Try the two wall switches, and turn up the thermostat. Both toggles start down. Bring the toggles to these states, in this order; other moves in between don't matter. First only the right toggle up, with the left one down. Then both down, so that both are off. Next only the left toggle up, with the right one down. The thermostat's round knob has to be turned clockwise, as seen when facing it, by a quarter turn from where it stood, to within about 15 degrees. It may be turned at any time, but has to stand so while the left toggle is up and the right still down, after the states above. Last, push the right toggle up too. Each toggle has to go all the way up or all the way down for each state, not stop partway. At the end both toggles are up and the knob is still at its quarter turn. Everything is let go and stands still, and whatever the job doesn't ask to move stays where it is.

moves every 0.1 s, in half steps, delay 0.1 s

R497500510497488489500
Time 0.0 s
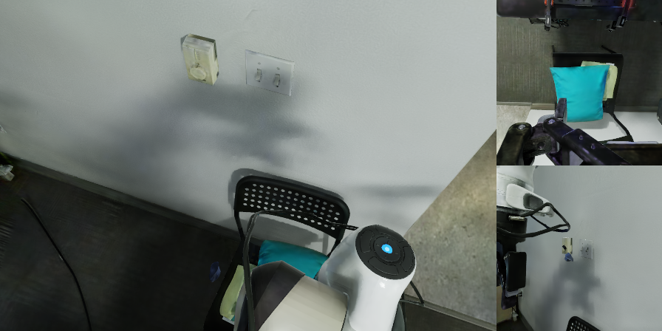C560 R524702285489599497405490529088e483639179

R493500519493476478500
R484498535492472471500
R483498543493472474500
R483496550492472476500
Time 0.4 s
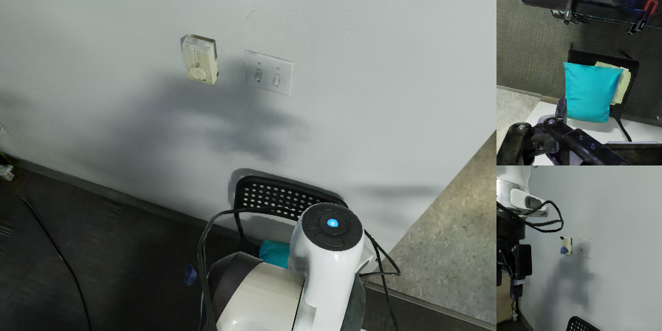C560 R521702291507599492401508510088e483637183

R480496557492474476500
R479496559493474474500
R478496556493472474500
R476496555493472474500
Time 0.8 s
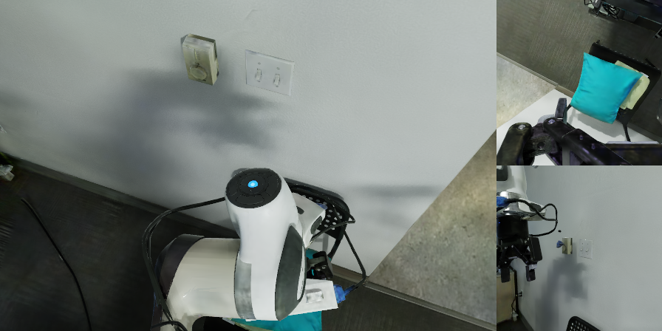C560 R516701302528596490404527488088e484634191

R477494558493474474500
R479494559493474474500
R479494559493472474500
R477496558492472476500
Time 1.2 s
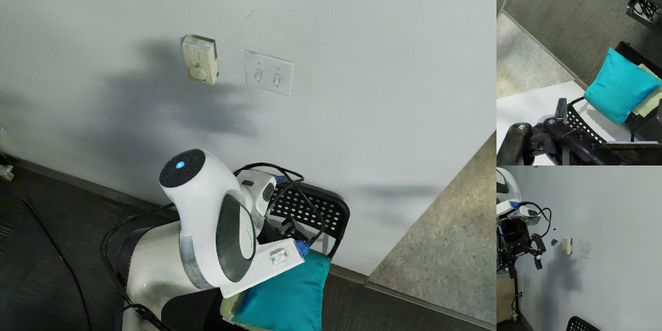C560 R511700314547588494416543467088e484632200

R477496558493474474500
R477494558493474474470
R477494558493472474470
R477494558495472475474
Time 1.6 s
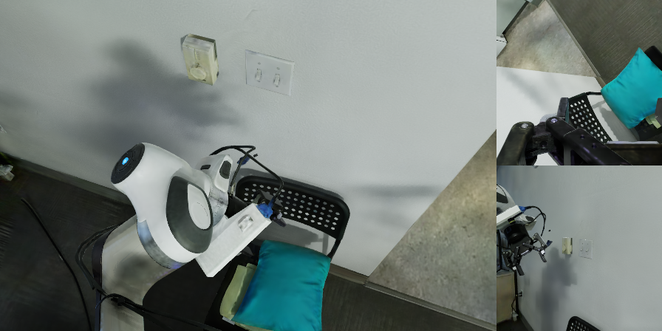C560 R506699326563577501434555449076e483630210

R479496559495472475483
R477496558493474474492
R476494560493474474500
R476494560493474474500
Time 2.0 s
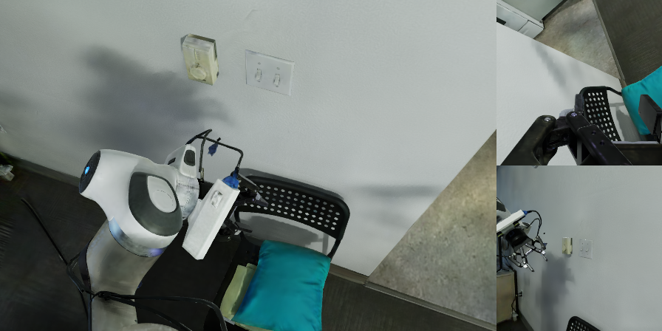C560 R501699338575565512457562434059e483630218

R477494558493472474500
R475494557493472474500
R474494559492472476500
R476494560492474476500
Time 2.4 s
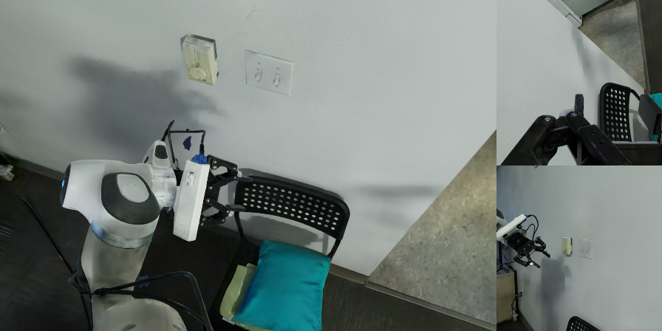C560 R496697350582551525484564424059e482631227

R475494562495474475500
R474496561495472475500
R473496558495472475500
R476494560493472474500
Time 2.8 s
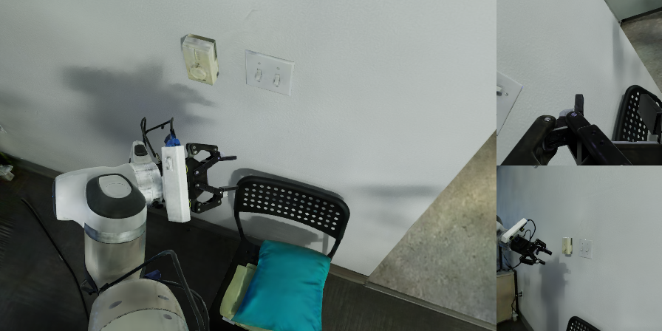C560 R491696363584537540512560421059e482632234

R474494561493472474500
R474496561495472475500
R474494559495472475500
R474496559493472474500
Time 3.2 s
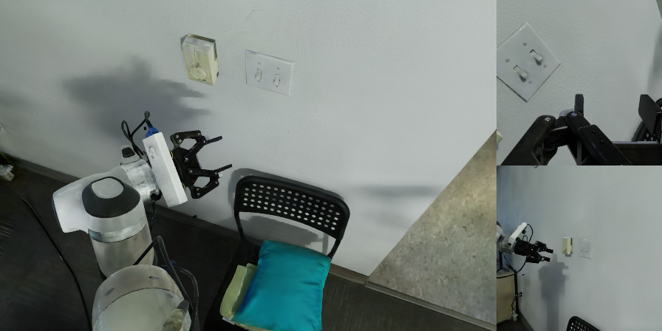C560 R486695375579523556539551424059e482634240

R474496561492472476500
R474496561494472477500
R474494561495472475500
R474496561493472474500
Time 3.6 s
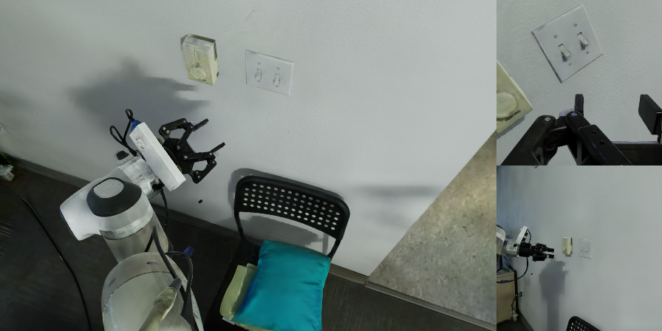C560 R480694387570512571563538432059e483636245

R474498561492472476500
R475494562494472477500
R476494555494474477500
R484498537497482485500
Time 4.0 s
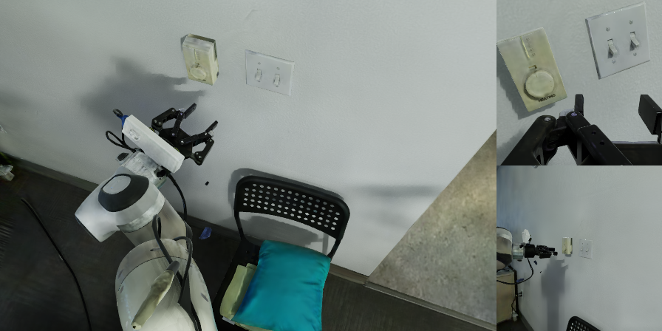C560 R474693399556505583581521445059e484637249

R487498529497486487500
R485498528497484487500
R486500531497484487500
R492500525497488489500
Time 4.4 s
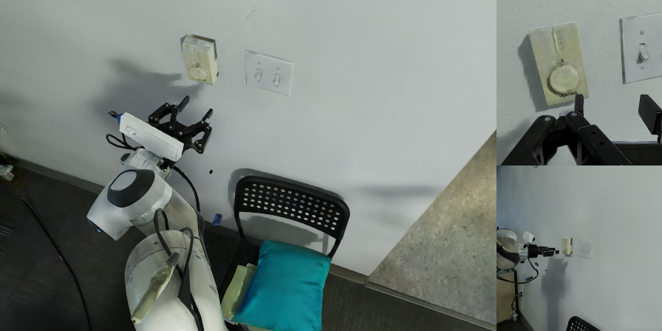C560 R472693405547502588588513453059e485638252

R494498512498494495500
R493498510498494495500
R494500512497490492500
R494500517497488489500
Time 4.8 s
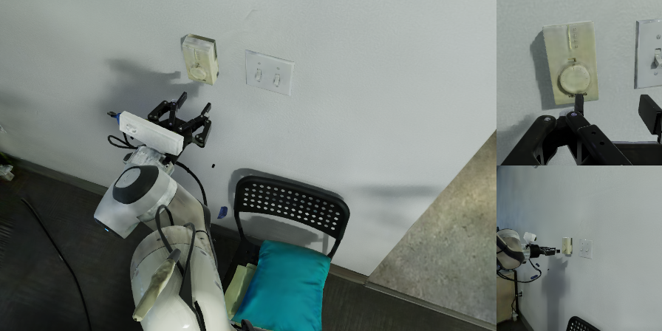C560 R470693407542501591591507458059e485639253

R495500518497488489500
R492500516497488492500
R495500511498492495500
R499500506
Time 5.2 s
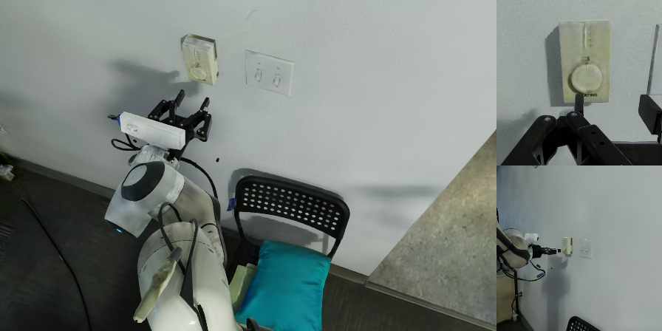C560 R469692410535501594594501465059e486639253

hold
hold
hold
hold
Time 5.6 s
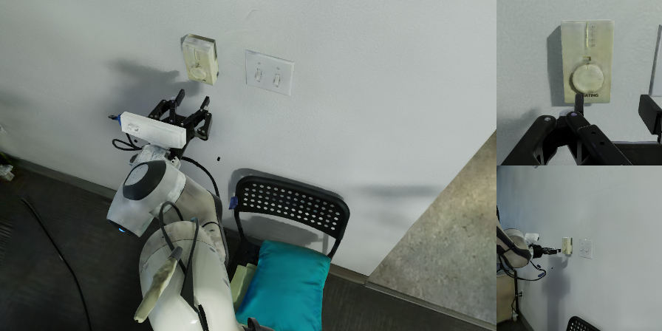C560 R469693411535501594594500465059e486640255

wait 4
R499498515
R495494531
R496494547
R497498546
R500498536
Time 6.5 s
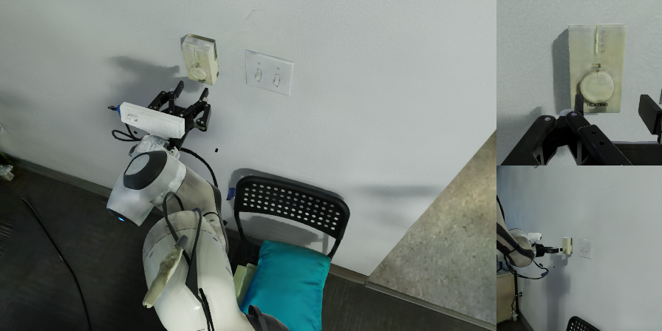C560 R469692418535501594594500465059e487643259

R500498527
R502496523
R503498520
R501500516
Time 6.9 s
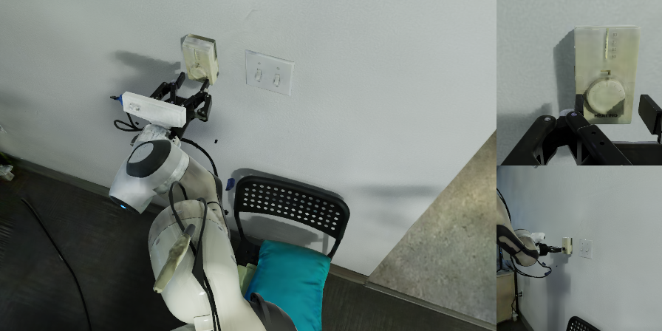C560 R469691423535501594594500465059e487645263

R500500509
R502500510
R503500511
R503500511500498500460
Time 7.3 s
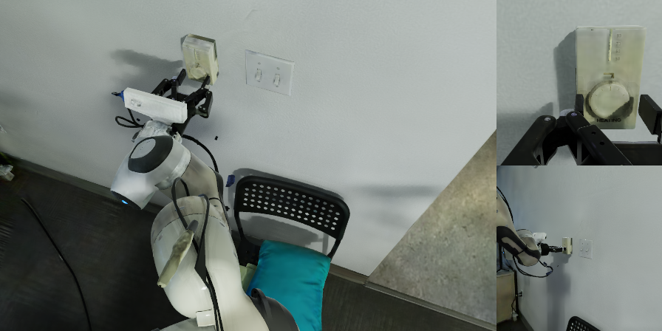C560 R469691425535501594594500465059e487646265

R501500507500498500460
R501498503503500508460
R500500500505500516460
R500500500517500549460
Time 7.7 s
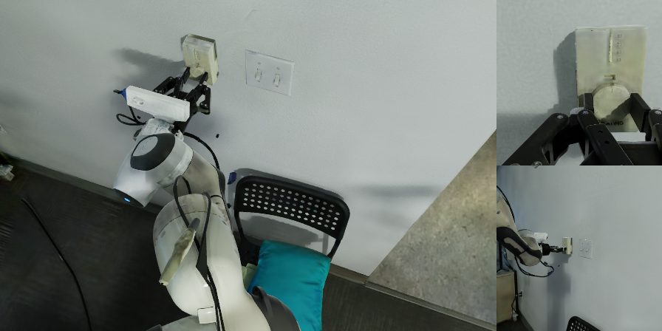C560 R470691426534500594594506466042e488647266

R500500500528500577460
R500500500534500592460
R500500500536500597490
R500500500538500598490
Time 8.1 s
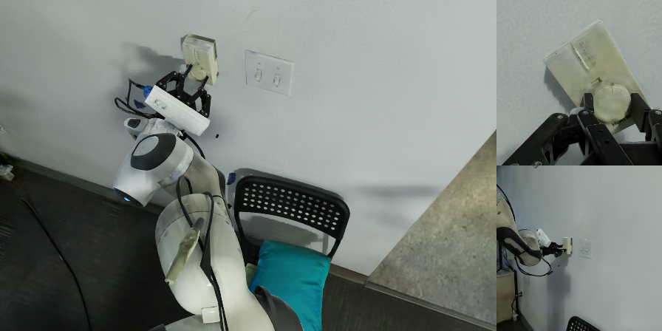C560 R470692426535501594568569475042e489647266

R500500500538500598490
R497498501532500586490
R497498501528500573490
R497498501518498545490
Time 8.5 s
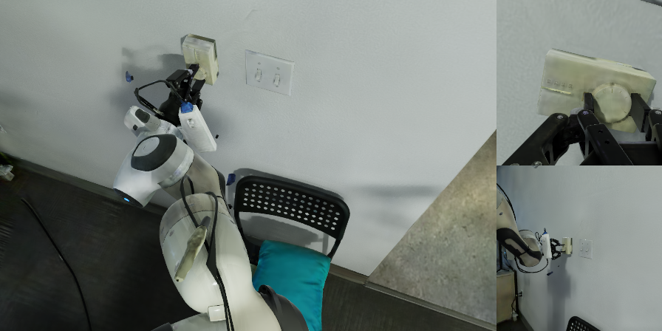C560 R470693426535500594510599496042e490647266

R497498501509498522490
R498498499504498509514
R497498496501500503507
R497498496500500500507
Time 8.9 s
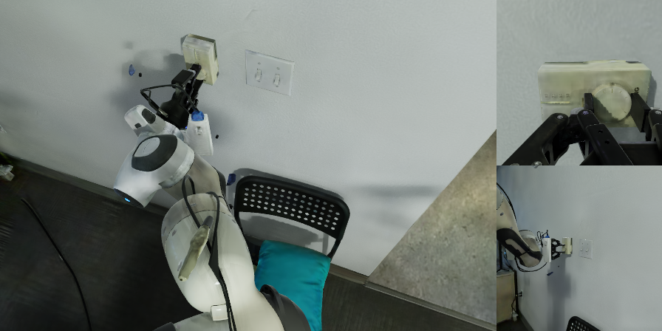C560 R470693426534500594500600500048e491647266

R499498497
hold
hold
R505500489
R509500482
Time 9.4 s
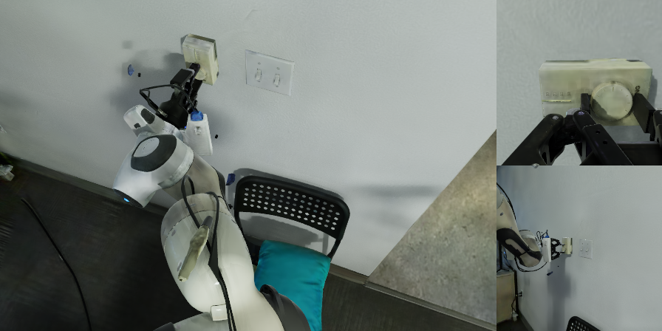C560 R470693426534500594500600500048e491647265

R534498473
R557496468
R542496479
R539496489
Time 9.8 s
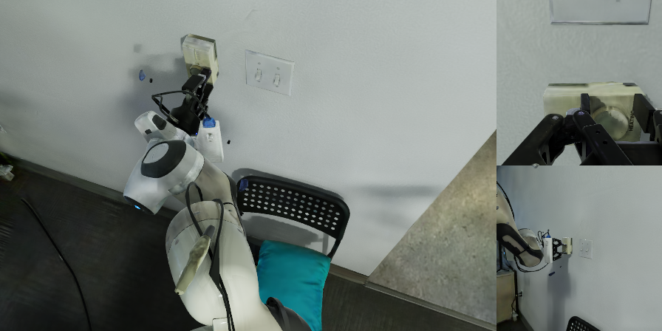C560 R479692420535500594500600500048e492643261

R547496495
R576496492
R547496492
R538496497
